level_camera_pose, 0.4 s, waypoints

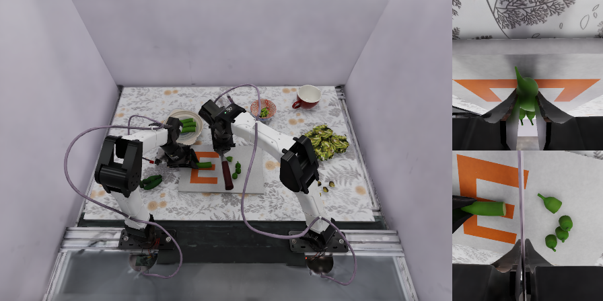R -33 817 505, -13 95 29, 98 8 16, 2. L -142 906 494, 28 96 -3, 5 1 100, 16. Camera 934, -1 85 53, 100 2 0
R492704376487595529598508516002 L464726373528596497505501600016

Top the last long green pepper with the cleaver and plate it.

R509705378492595530599505509000 L461714375528596503496498600000
